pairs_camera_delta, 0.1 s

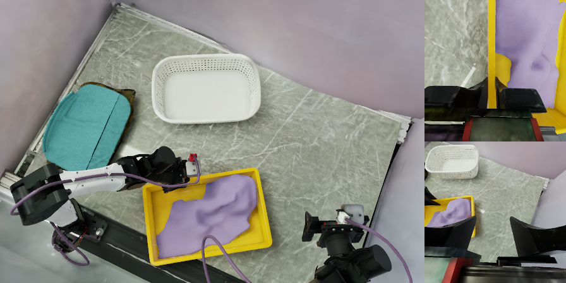R 290 188 969, -3 -74 68, 100 -1 2, 86. L -90 133 1218, 70 20 69, 16 89 -42, 13. Camera 1241, 0 -29 -96

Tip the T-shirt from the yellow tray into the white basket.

R: rotation rx=+0.0 ry=-0.1 rz=+0.0 | L: position x=+3 y=+0 z=+7 rotation rx=+0.6 ry=+0.2 rz=-0.5 grip=-13
